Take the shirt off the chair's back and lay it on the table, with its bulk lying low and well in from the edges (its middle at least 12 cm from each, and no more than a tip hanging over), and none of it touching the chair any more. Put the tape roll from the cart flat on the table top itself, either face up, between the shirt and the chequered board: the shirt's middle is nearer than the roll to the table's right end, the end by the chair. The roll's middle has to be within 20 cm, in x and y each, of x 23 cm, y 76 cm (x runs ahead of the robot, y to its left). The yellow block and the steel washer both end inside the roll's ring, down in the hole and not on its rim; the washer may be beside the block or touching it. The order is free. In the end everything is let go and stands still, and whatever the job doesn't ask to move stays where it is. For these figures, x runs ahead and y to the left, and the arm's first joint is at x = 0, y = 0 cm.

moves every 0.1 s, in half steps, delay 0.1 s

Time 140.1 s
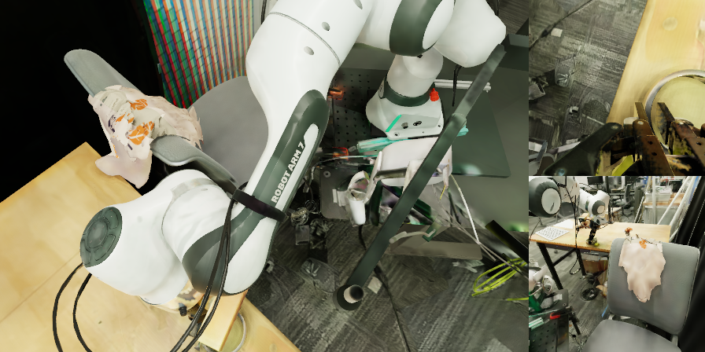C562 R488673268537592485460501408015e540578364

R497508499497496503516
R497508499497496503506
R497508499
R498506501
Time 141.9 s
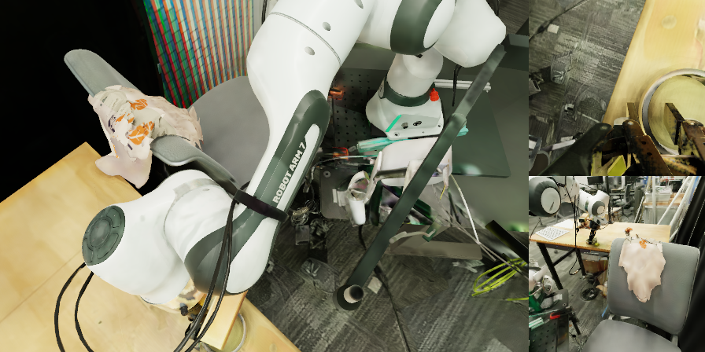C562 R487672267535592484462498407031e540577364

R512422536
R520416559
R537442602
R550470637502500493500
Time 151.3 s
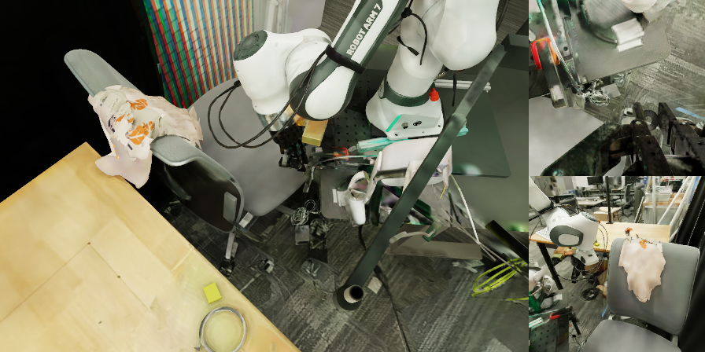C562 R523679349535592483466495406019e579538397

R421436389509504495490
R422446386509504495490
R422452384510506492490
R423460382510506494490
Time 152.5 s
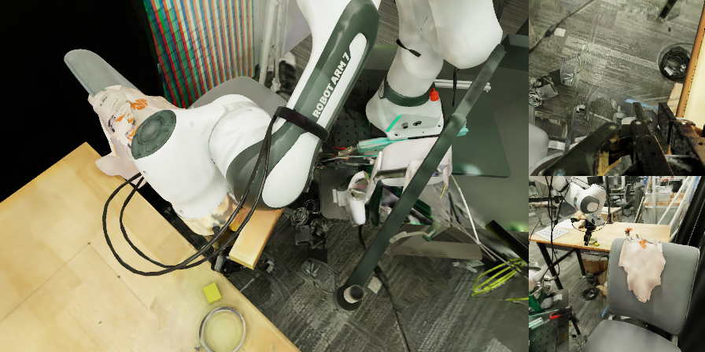C562 R495663284531592479455495411019e552556378

R429490381513514501490
R433492403513514501490
R437492424511512502490
R445494452511510502490
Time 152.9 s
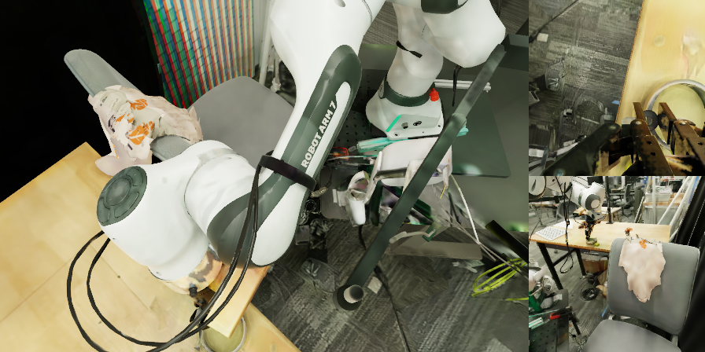C562 R490663267530593478451495413019e546566369

R454492475512508504490
R463492497512506504490
R470490511512504504490
R476488520512504504490
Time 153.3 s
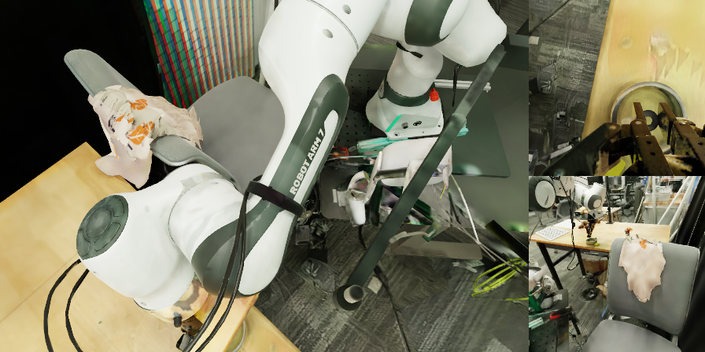C562 R487663259530593477449495414019e543574363

R478488526514502503490
R480488527514502503490
R482488526512502504490
R486490518510504503490
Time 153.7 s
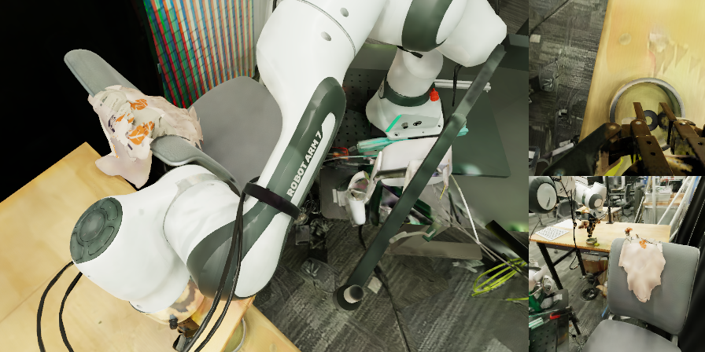C562 R485663260529593479449497414019e542576363

R492494512507502502490
R497498508
hold
hold
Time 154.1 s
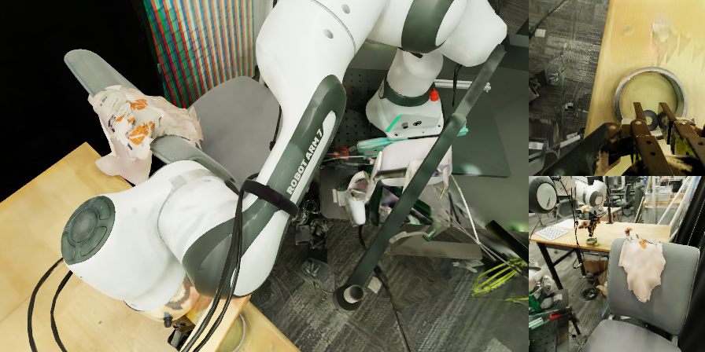C562 R484661262528594482448499415019e542576363

hold
hold
hold
hold
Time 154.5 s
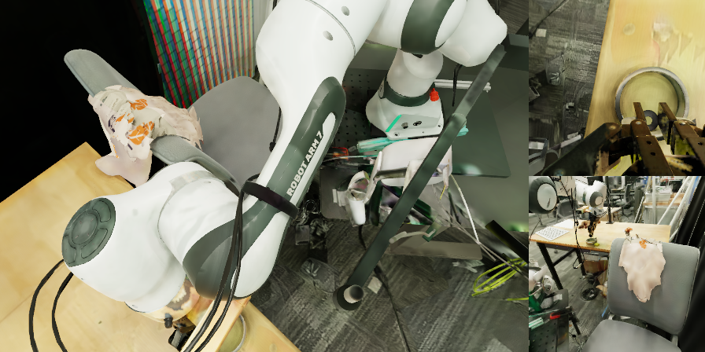C562 R484662262528594482448500415019e542576362

hold
R498506494
R496514489
R492530486
R491544482
R492552486
R493554488
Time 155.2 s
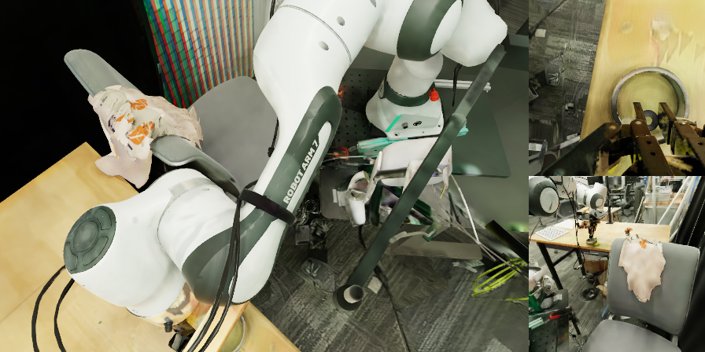C562 R484667261529594483448501415019e541579361

R492548490
R492542490
R491530493
R493522492
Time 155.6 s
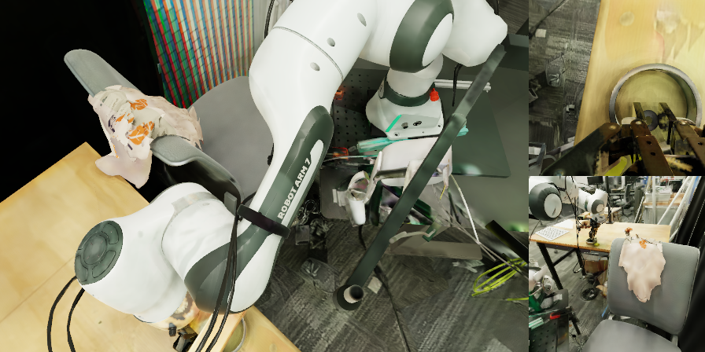C562 R484673261530594483447501415019e540582360

R493512492495500504514
R493506492495498504505
R493504494497498503506
R494502496
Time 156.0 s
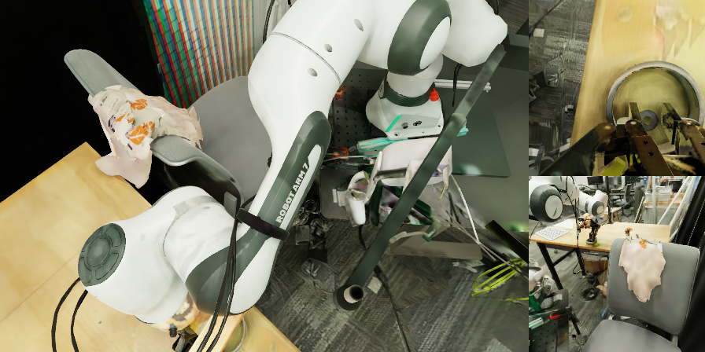C562 R483675260529594483447501415025e540583360

R494502496
R494502496
R496504495
R497504497
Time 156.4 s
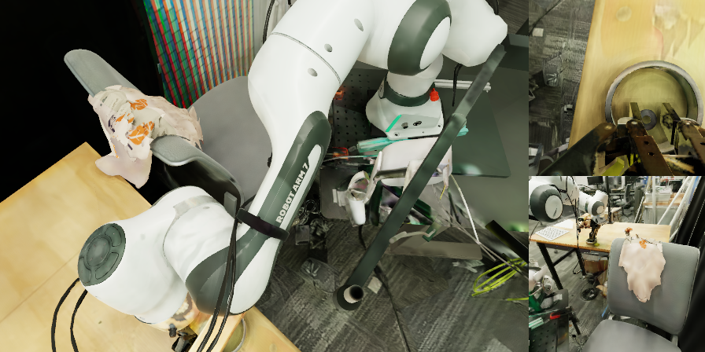C562 R483675260529594483447500415025e540583359

hold
hold
hold
hold
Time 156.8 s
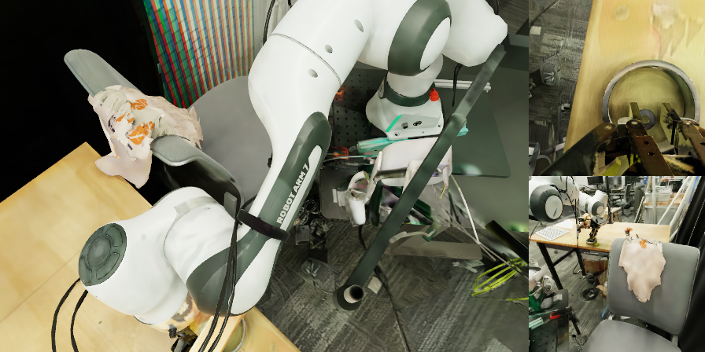C562 R483675259528594482448499415025e540583359

R501492502
R501484502
R501458502
R501432502
R495426526500516500506
R493428550501532497506
R489442579502550495512
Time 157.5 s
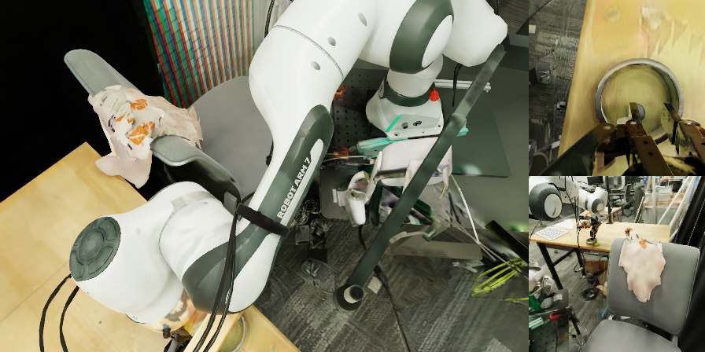C562 R480669259526595480446497416029e540581360

R488456599500562494508
R492466608502566493512
R500472611502568493507
R512474598502560493509
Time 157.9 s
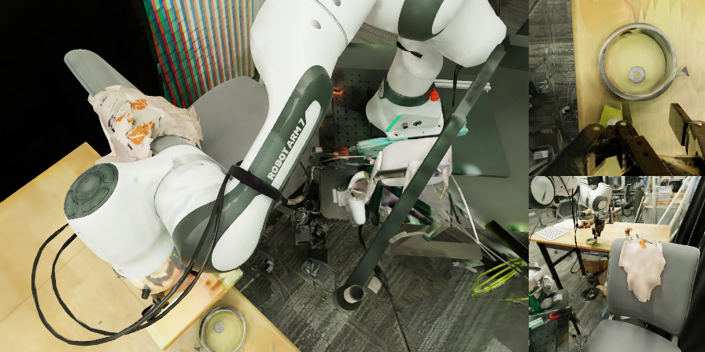C562 R473665269519595474426496433043e543571367

R519476585500552494500
R524478564500540494500
R527482549500530494500
R527484532500520494500
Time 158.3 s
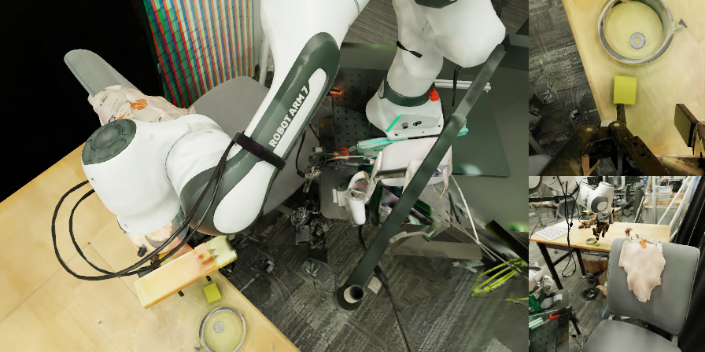C562 R470663279513595470412497452050e547562373

R528486522498514494500
R525486516498510494500
R524486512498510494500
R522486513498508494500
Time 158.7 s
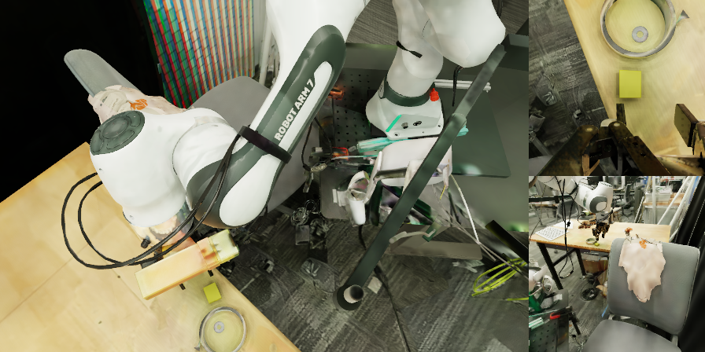C562 R471663281512595470411497455050e548560374

R521486511498508494500
R519486510498506494500
R514490508
R510494505
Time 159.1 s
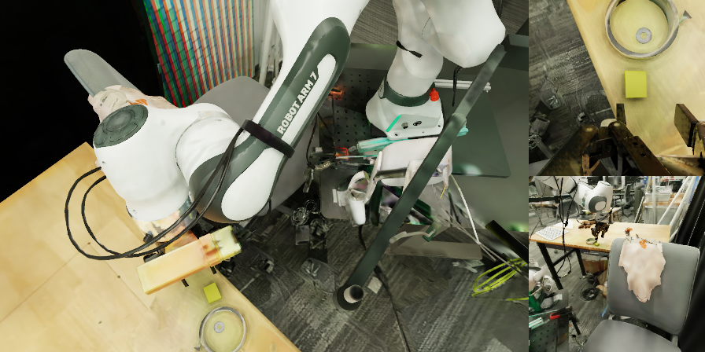C562 R473661282513594469410499457050e549559375

R506500500
R503502497
R500502496
R498502494
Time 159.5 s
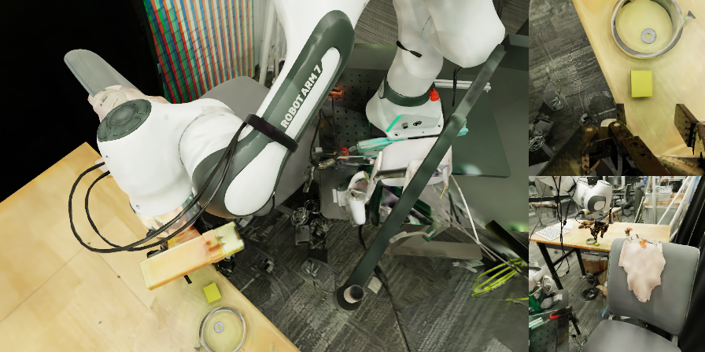C562 R474661283514594469409499458050e550558376

R496502495
R495502498
R495502498
R495502498
R496502495
R496502495
R499508492
R499512487500498500500
R506528476500494500500
R509540467501492502500
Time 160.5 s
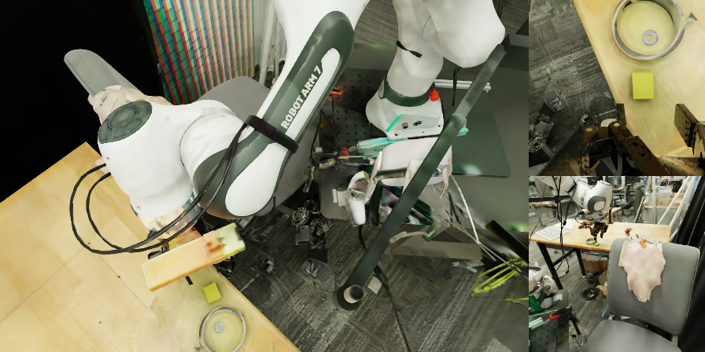C562 R475661282514594469409500458050e550558376

R509552462501490502500
R507558463501488502500
R501558474501490504500
R494556483501492504500
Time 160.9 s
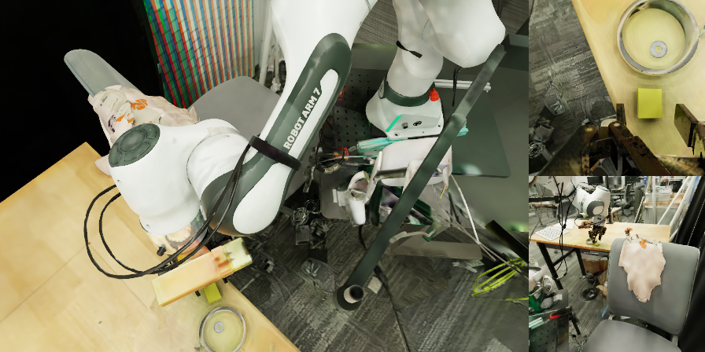C562 R478669277516594469411501455050e548561373

R490542491501494504500
R490528495501494504500
R490516495500494504500
R490506495500494506500
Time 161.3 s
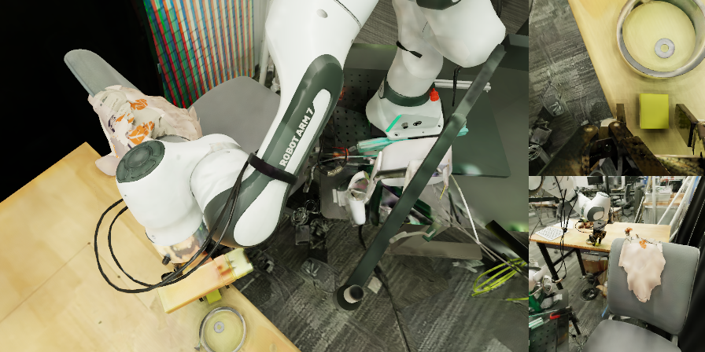C562 R478674277516594469411501455050e546564372

R492504495500494504500
R494504496501494504500
R495504498501494504500
R495504498501496504500
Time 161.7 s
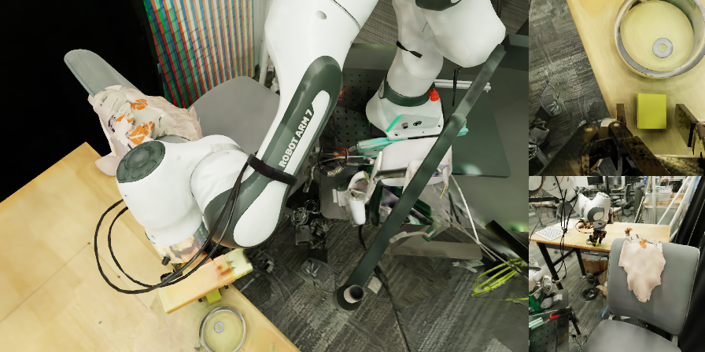C562 R477674277516594469411500454050e546564371

R496504500
R496504500
R496502501
R497502503
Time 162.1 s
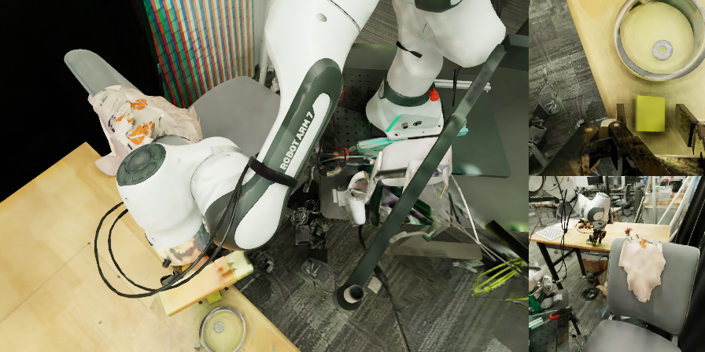C562 R477675276515594469412499453050e546564371

R497500503
hold
hold
hold
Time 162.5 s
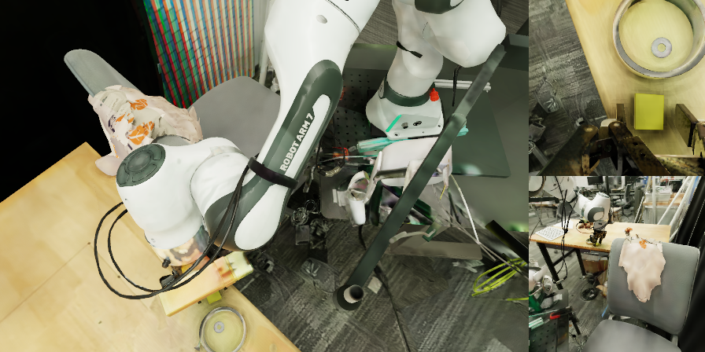C562 R477675276515594470412499453050e546564371

hold
R502500499500500500460
R500500500500500500460
R500500500500500500460
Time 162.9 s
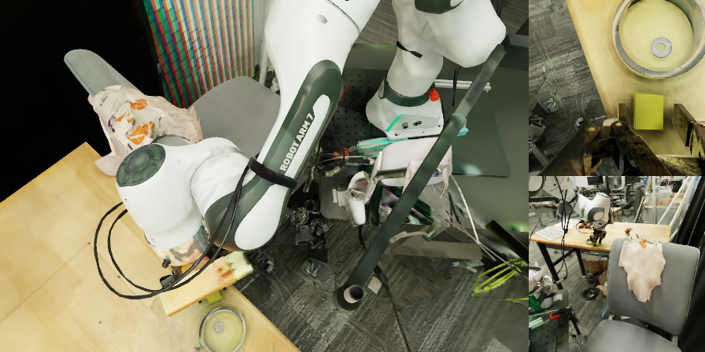C562 R477675276515594470412499453042e546564371

R501500502500500500463
R500500500500500500473
R500500500500500500475
R501490502500500500475
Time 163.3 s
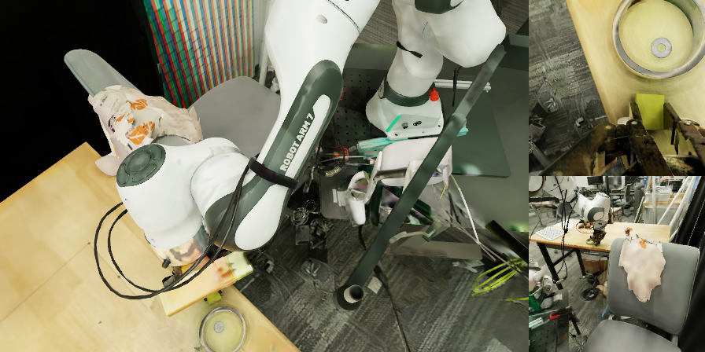C562 R477675276515594470412499453025e546564371

R501482502500500500475
R500456500
R503434501
R512424493501488497490
R522424485503478497490
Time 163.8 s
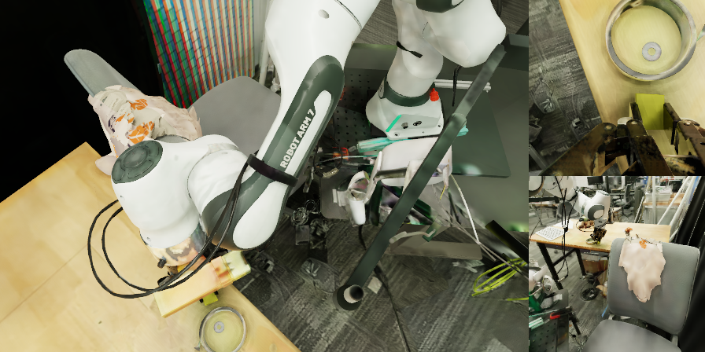C562 R475671275514594469412497452025e547564371

R533444464503462497490
R539468445503448497490
R539488434502440495490
R532504428500440496490
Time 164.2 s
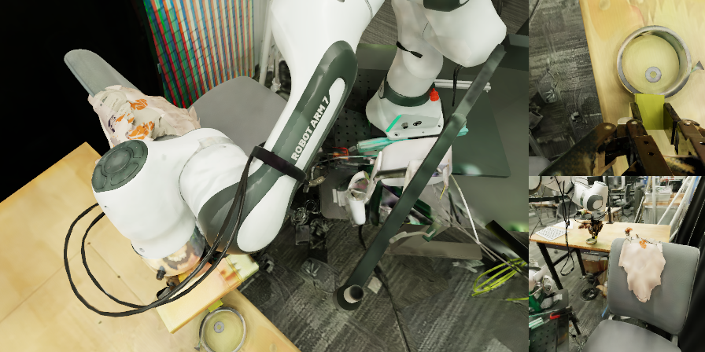C562 R480662270518595473422498437025e547564369

R522510434500448496490
R515510443498454494490
R507506457498466494490
R503500469498474494490
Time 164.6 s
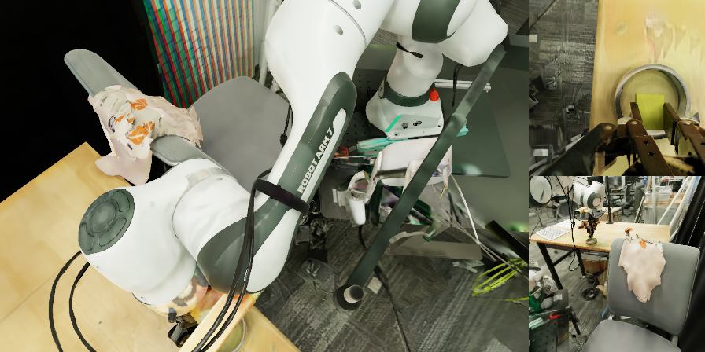C562 R484663261525595480442498419025e544573363

R501498480499484496490
R500496489499490496490
R502494495499494496490
R506494498500494496490
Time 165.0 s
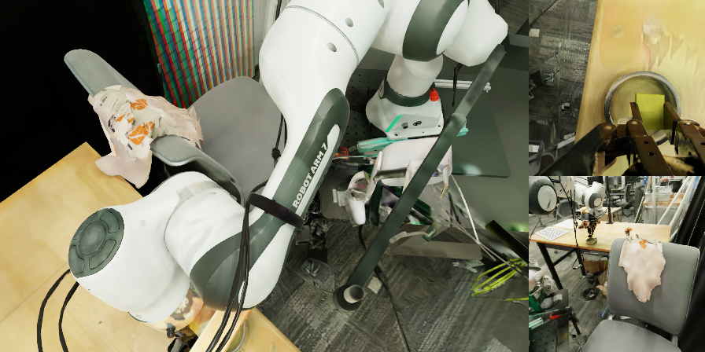C562 R484664259526595481446498416025e543577361

R506494500500496496490
R508494499500496496490
R506496498
R504498499
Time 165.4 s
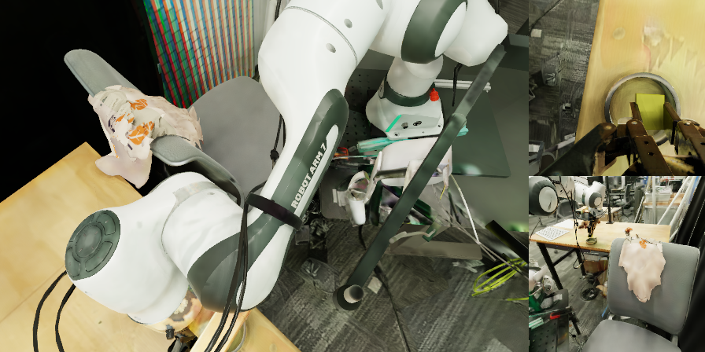C562 R484663259527594482447499415025e543578360

hold
hold
hold
hold
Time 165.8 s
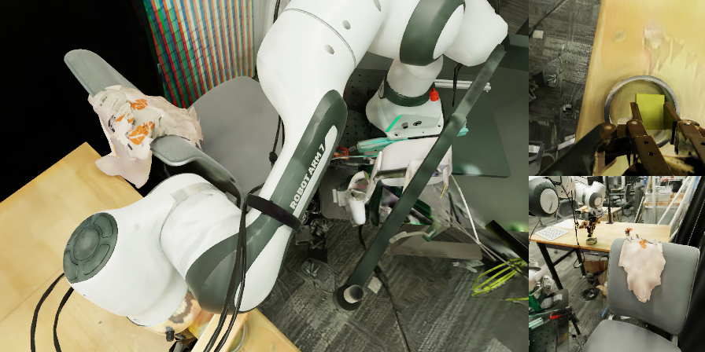C562 R484663258528594482448499415025e542579360

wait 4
R504506500
R507512497
R511526496
R515540494
